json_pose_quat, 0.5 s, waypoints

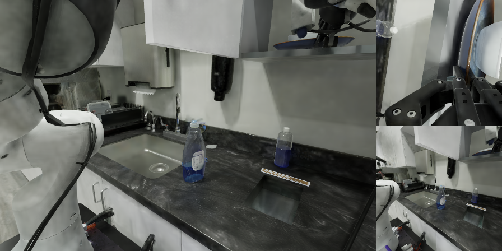R 565 -441 646, 87 22 -43, 42 11 90, 9. Camera -118 -450 558, 80 53 -27, 56 -83 1
{"arm": {"position": [0.565, -0.441, 0.646], "rotation": [0.329, 0.518, 0.669, 0.418], "gripper": 0.009}}

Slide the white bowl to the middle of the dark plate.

{"arm": {"position": [0.563, -0.441, 0.645], "rotation": [0.310, 0.528, 0.682, 0.399], "gripper": 0.022}}
